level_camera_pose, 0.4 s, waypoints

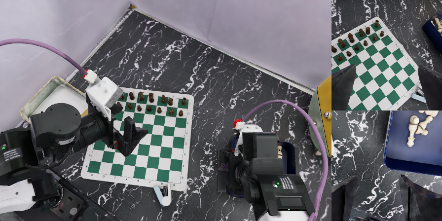R 173 635 83, 0 94 35, 100 1 -3, 63. L -89 526 208, 69 40 61, 71 -18 -69, 93. Camera 768, -1 92 40, 100 1 0
R543659271500594535600501497063 L478631302569540561571482431093

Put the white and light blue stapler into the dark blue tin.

R499669263492594534597499526070
